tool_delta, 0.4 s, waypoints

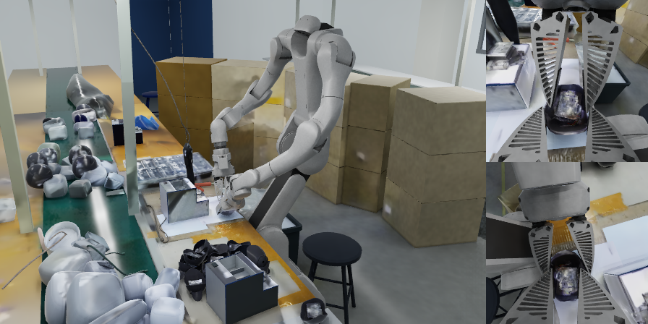R -71 851 1816, 12 93 -35, -99 8 -13, 45. L -69 889 1806, -18 67 72, 96 -6 29, 80. Camera 916, 0 34 94, 100 0 0

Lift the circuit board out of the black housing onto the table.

R499501504500499501501 L500500500500500500494
